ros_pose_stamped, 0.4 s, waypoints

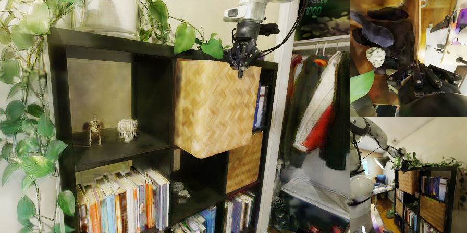R 476 96 284, 10 0 -99, -99 2 -10, 6. Camera 75 690 257, 77 -60 -19, -61 -79 3
pose: {position: {x: 0.4756, y: 0.0956, z: 0.2839}, orientation: {x: -0.699, y: 0.713, z: -0.036, w: 0.035}}
gripper: {position: 0.0062}

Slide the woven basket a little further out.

pose: {position: {x: 0.4745, y: 0.0958, z: 0.2838}, orientation: {x: -0.696, y: 0.717, z: -0.027, w: 0.028}}
gripper: {position: 0.0403}
